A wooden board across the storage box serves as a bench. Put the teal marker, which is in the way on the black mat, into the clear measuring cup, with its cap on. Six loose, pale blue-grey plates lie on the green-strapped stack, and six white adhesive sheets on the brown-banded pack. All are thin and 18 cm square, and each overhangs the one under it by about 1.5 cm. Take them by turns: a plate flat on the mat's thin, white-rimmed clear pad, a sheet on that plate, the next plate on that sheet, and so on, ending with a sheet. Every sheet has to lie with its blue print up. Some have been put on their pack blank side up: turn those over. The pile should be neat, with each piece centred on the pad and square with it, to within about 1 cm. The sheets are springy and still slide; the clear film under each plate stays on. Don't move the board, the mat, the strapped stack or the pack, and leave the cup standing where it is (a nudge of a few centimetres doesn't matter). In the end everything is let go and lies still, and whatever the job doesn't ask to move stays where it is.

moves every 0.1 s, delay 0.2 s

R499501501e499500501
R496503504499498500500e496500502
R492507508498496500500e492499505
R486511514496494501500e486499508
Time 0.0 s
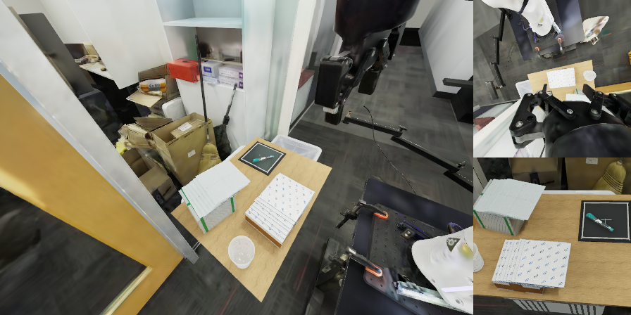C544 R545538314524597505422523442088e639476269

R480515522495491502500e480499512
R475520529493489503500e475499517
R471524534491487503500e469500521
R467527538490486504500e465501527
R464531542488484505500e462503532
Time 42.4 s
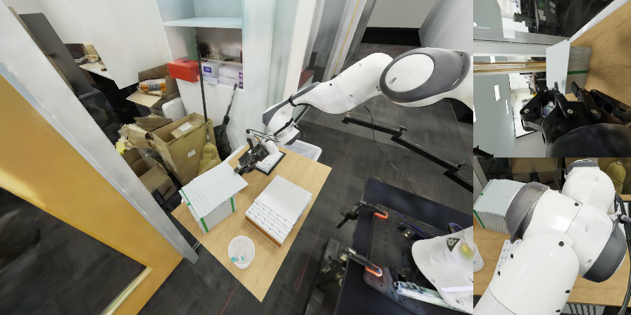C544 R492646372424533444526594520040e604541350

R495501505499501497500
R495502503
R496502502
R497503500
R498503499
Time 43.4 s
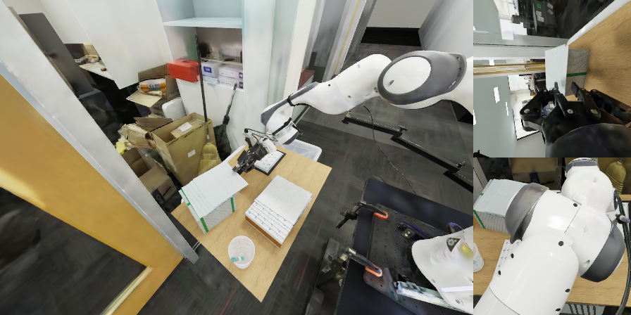C544 R490647374424534445528594519040e603542350

R501500500500500500460
R501500499500500500460
R501500499500500500464
R501500500500500500475
R501500500500500500484
R501500499500500500493
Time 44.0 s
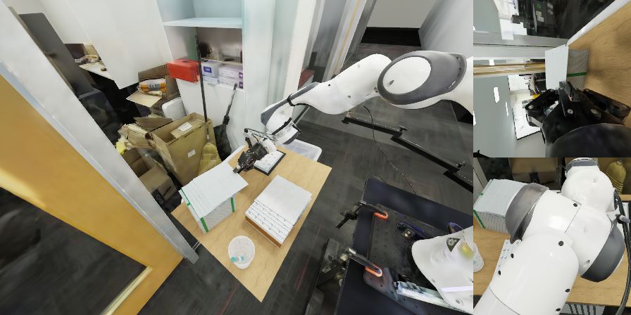C544 R490647374424535445528594520011e603542350

R501485499500500500493
R501471499500500500493
R508446505500501500493
R516424510
R538422524500511497494
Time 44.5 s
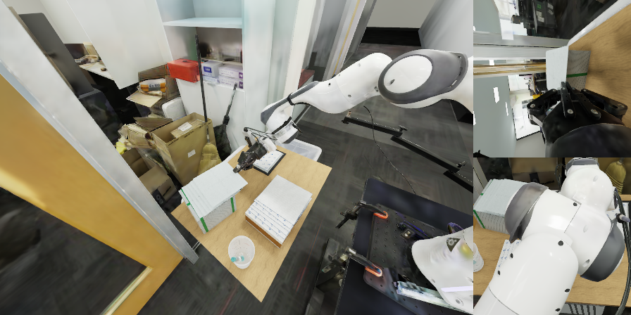C544 R489644375424535445528594520006e604540349

R557427534501519494495
R568448538500530492500
R572468537500537491500
R571488531500541491500
R567501527501541492496
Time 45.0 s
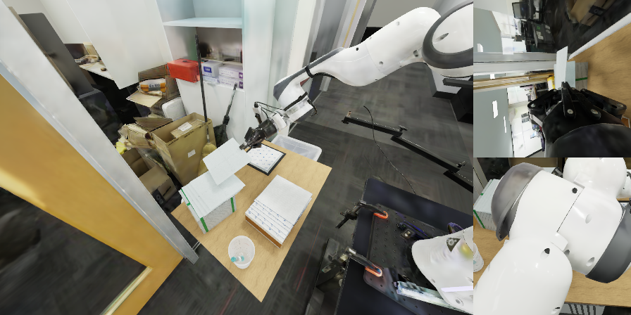C544 R500622392416539463536592515004e613521345

R564512524501541494496
R561519525502541495496
R558527526502541497496
R555533528502541499496
R552544530503539501496
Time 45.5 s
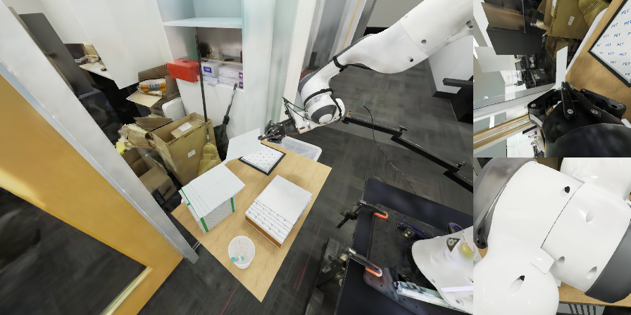C544 R522625408412546513545589491003e622508340

R552556534504538502496
R545565532504528502496
R537569529504519502496e510551532
R523559522504510501496e509548528
R512546519504506500496
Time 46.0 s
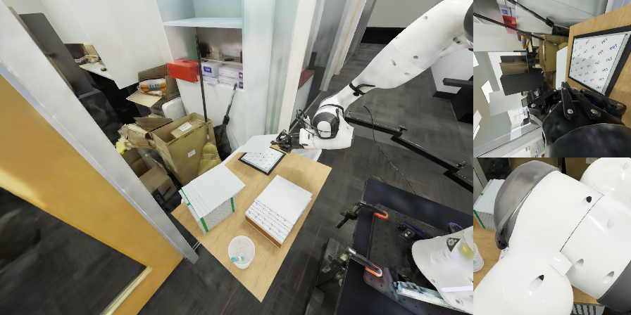C544 R540643418426544551535590473003e624514344

R506526516503504500496
R502511513503503500496
R501500511504503500496
R502496509504502500496
R502496507503502500496
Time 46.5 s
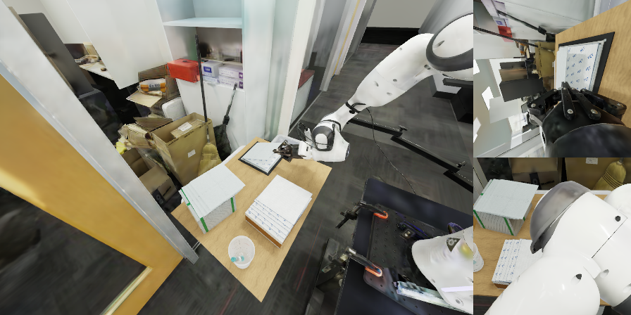C544 R545658422429544555533590471003e626526351

R502497505503502500496
R502498504502502500496
R502499502
R502500501
hold
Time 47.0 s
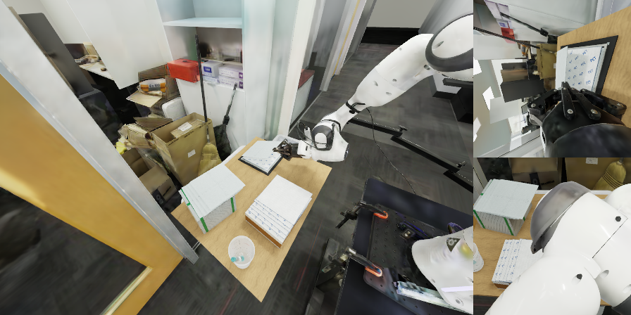C544 R545657423430543557533590473003e626527352

hold
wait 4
R501506498501502499496
R501511498501503499496
R500517497
R499520496
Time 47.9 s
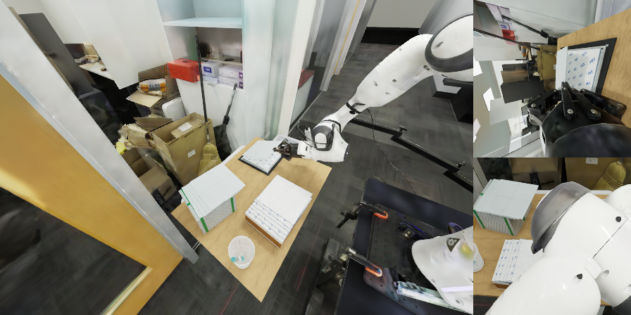C544 R545658424431542559532591473003e626527352

R498515497
R497509500
R496503502
R496501503
R496501503
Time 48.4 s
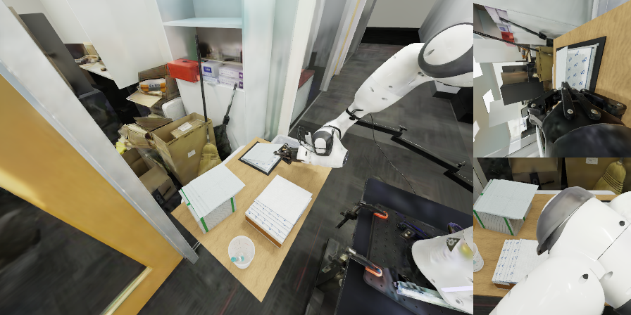C544 R546663422432542560532591473003e626530353

R496502503
R496502502
R497503501
R498503500
R499502499
R501502499
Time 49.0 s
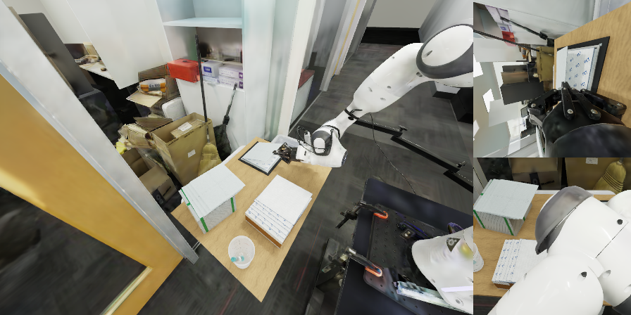C544 R545662423432542560532591474003e625531353

hold
hold
hold
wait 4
R501502499500500500536
R501504499500500500536
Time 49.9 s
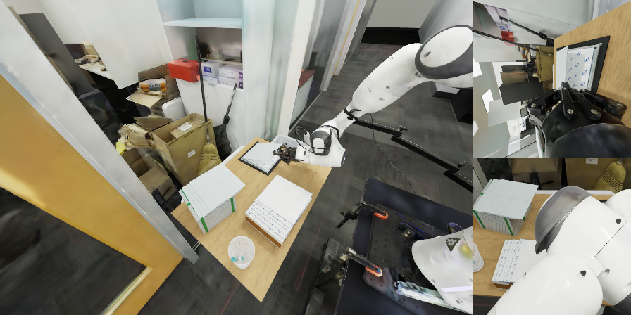C544 R545663423432542560533591473003e625531353

R502511498500500500536
R501517498501501501530
R507517493501500501521
R512515489502500501511
R514496483503497501500e519493500
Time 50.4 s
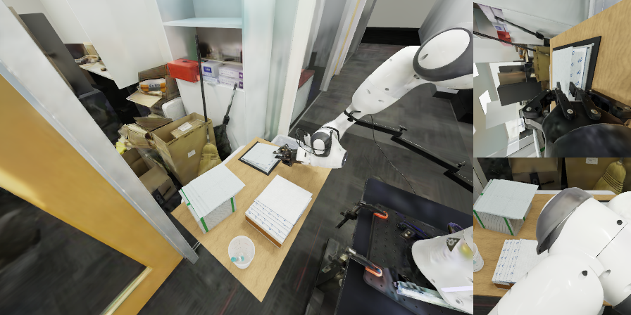C544 R547667421433545559534589471034e625532353

R514476476503494501500e525477494
R510467464503481500500
R507463455501470498500
R505466452499462497500
R503470453498458497500
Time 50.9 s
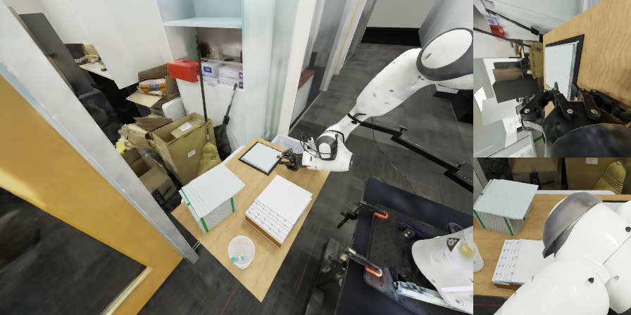C544 R552670414429548552539588472040e629531354

R499474452498457499500
R498478451498456501500
R498483448497455503500
R499484447496455505500
R500486447495455507500
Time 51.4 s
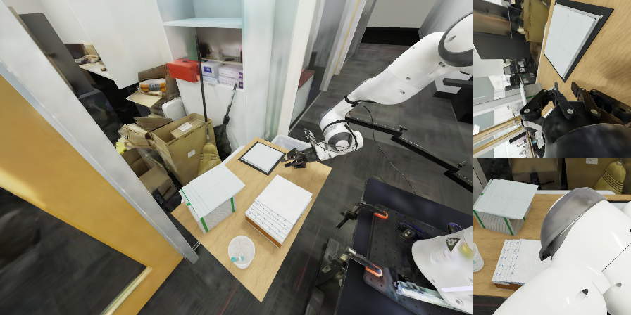C544 R554664400416553509553585495040e633525351

R499488448494455509500e493515506
R499490448493454511500e492525510
R500494448492454512500
R504500443491458513500
R507504438491463512500
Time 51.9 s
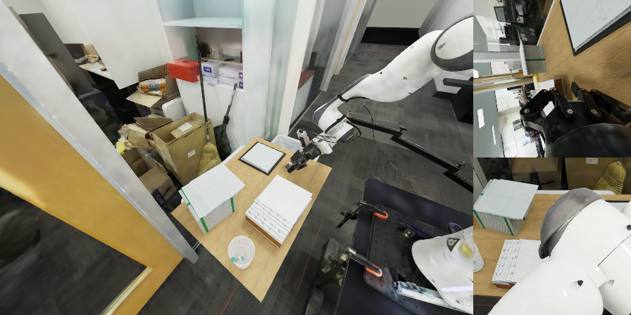C544 R555659385421548461543588520040e631526352

R508506443492474510500
R508504451494483508500
R508499465496489507500
R508493475496492506500
R508489481497493505500
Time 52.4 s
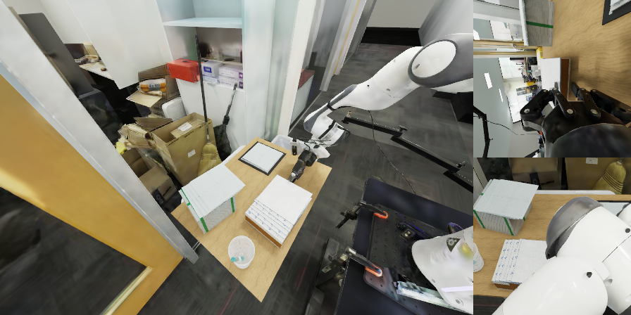C544 R555663369435539435529592526040e628535355

R508488482497493505500
R507488482497493505500
R507487482497494505500
R505489485497495504500
R504491489498497503500
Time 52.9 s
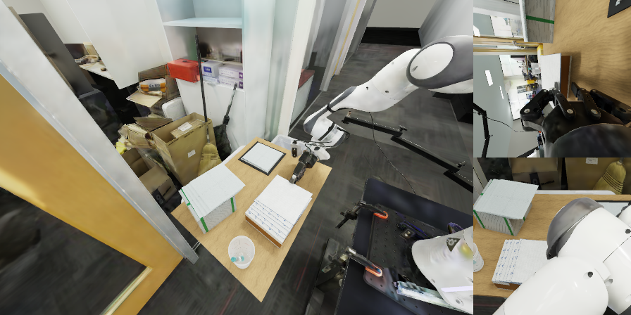C544 R556663367436538433527593526040e628536355

R503494493
R502496496
R501497498
R501497500
R501498501
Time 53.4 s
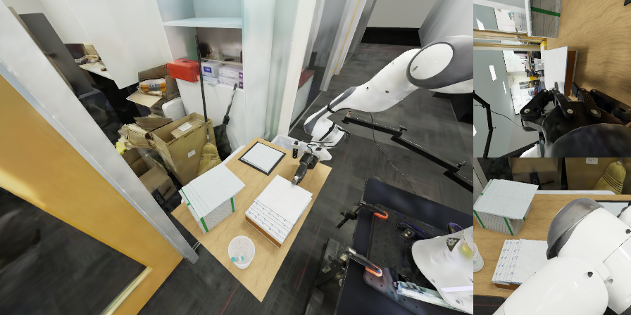C544 R557662363438534430523594525040e628536355

R501498501
hold
hold
hold
R498501500
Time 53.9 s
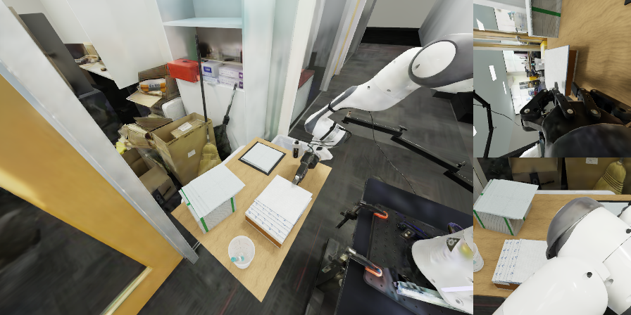C544 R558661364438534430523594525040e628535355

R498501501
R498501501
R498501501
R498502500500500500460
R498502500500500500460
R498502500500500500464
R498502501500500500474
R498502501500500500485
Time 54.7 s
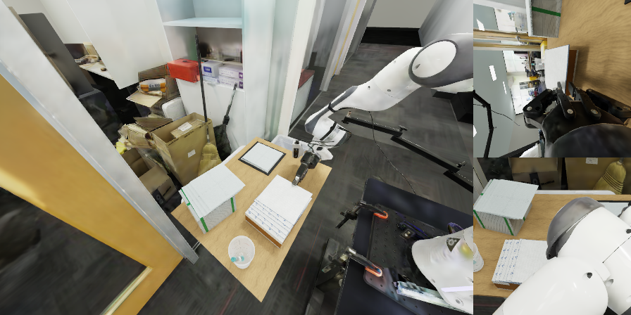C544 R558661364438534430523594525020e628535355

R498503501500500500494
R499490501
R499477500
R498450501
R498425501
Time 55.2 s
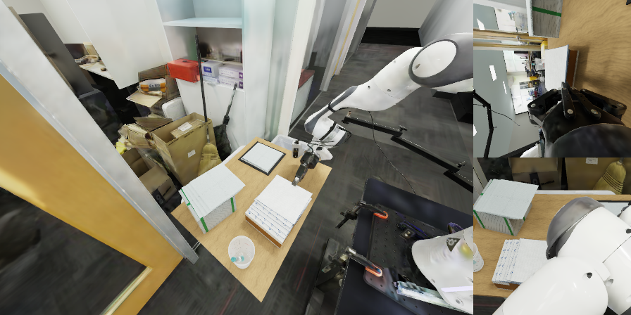C544 R557660364438534430523594526003e629532353

R497408507503506499498
R497401512507512499498
R496413519518517505498
R497430524527519509498
R498455527538515514498
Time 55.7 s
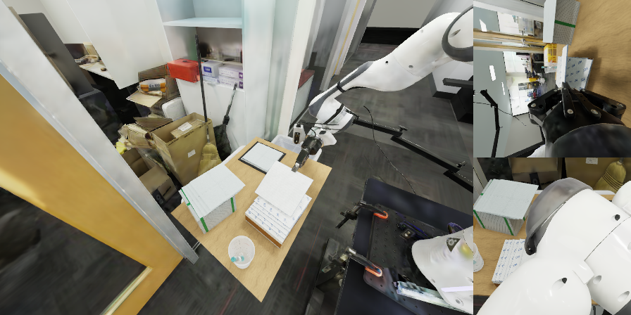C544 R554636368434536434521593530002e630518347

R499472528545511516498
R498487529550506516498
R496494531553502515498
R495500533555500511498
R495502535556499509498
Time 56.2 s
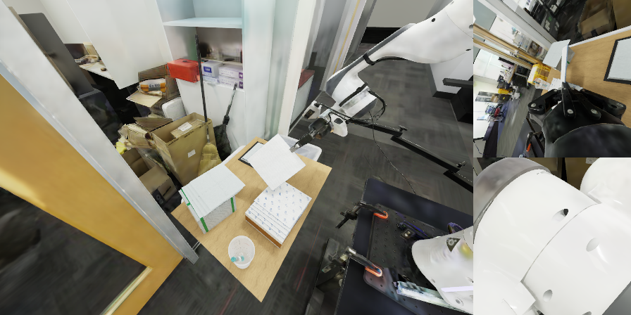C544 R551621383417547469508565576002e634498333

R495504536557498505498
R495505537557498502498
R496506535555498498498
R498505526540499497498
R498508525538499496498
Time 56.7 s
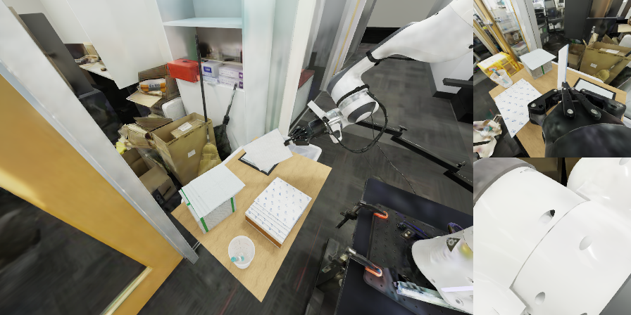C544 R547622395413550499501504600002e634497331

R500508520528500496498
R498512524532500494498
R497511521525501494498
R494512525530501492498
R494511523525501492498
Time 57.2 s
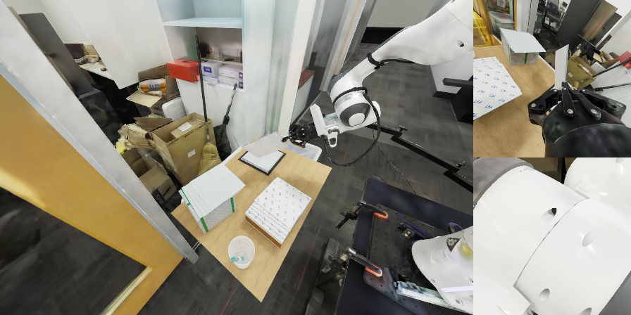C544 R547624402415548520497458591002e633497332

R494514527530500489498
R496514524524501490498
R496517528530501487498
R497516525524501488498
R495522533530500484498
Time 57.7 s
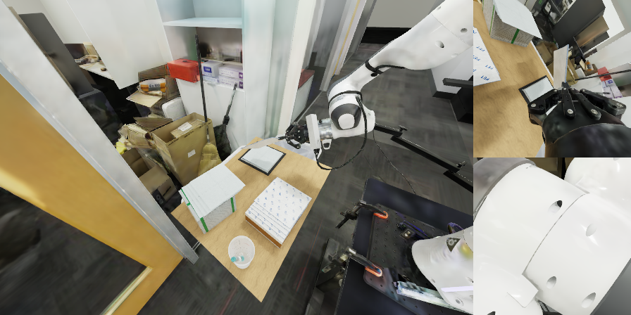C544 R545626408418546536491429570002e630500334

R496519529524500487498
R493526538531500483498
R491537542527500486498
R490549546522500488498
R492551538513501492498e482550531
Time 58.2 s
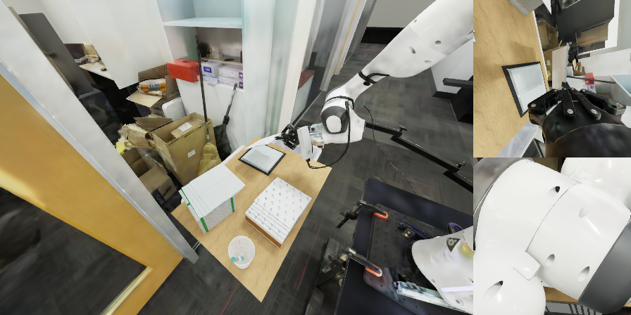C544 R543631417426544550475412540002e623505338

R495549530507502495498e489546528
R498534521504502498498
R500520516502503499498
R502509513502503500498
R503503511501503500498
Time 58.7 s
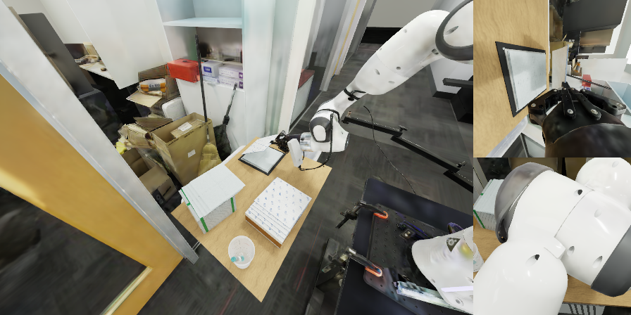C544 R540647425428543555467410527002e618517345

R503501509501503500498
R504502508501503500498
R503503506
R502504504
R500503502
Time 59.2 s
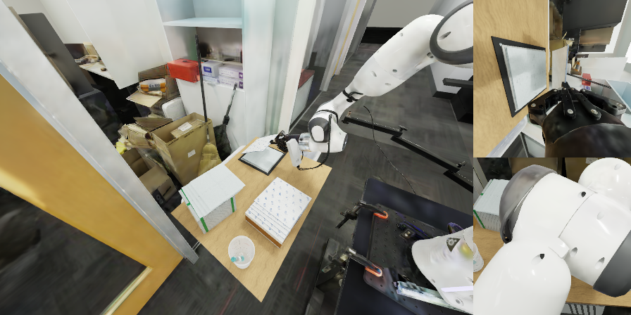C544 R540646427429542557468409527002e618519346

R499502500
hold
hold
hold
hold
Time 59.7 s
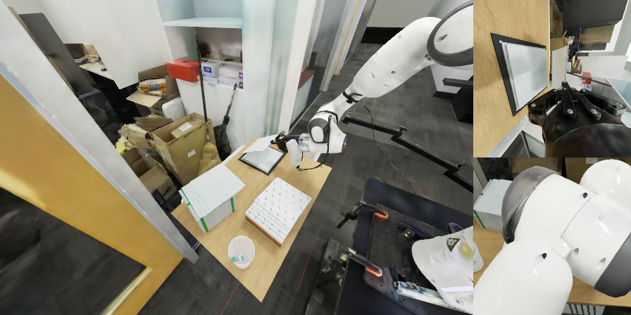C544 R541647428430542557468409527002e618520347

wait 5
R503512498499499500498
R506524495499498500498
R509536492
R511544489
R510544488
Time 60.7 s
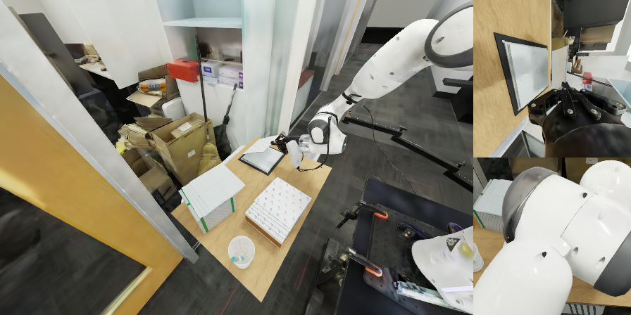C544 R542650427430542557468409527002e617521347

R508541489500497501498
R504527492500497501498
R500515496500497501498
R498505498500497500498
R497500499500497500498
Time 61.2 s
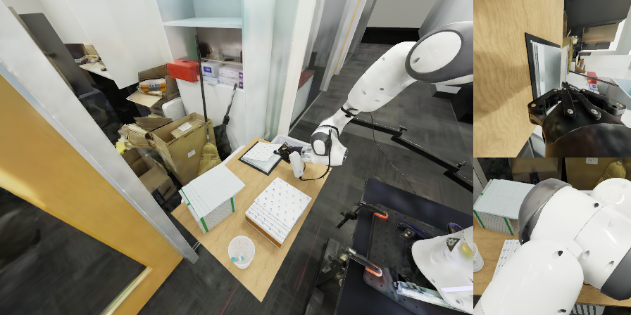C544 R546664424430543557468410528002e617529351

R497499499500497500498
R498500497500497500498
R498501497
R499501498
hold
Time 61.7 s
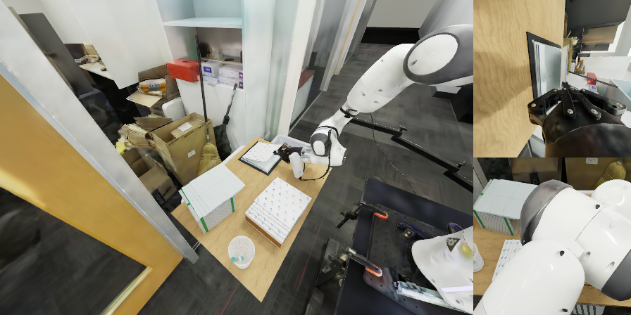C544 R546664424429542557467409527002e617530351

hold
hold
hold
hold
hold
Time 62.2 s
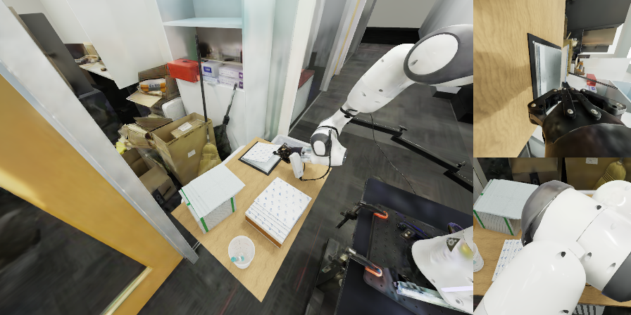C544 R545664424429542556467409526002e618530351

hold
hold
hold
R499500501500500500538
R498499501500500500538
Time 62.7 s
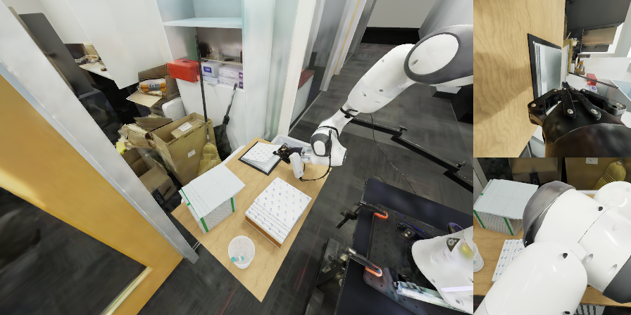C544 R545664423429542556467409527002e618531352

R499505501500500500534
R500511500500500500524
R508513493500500500514
R516513487
R516493484
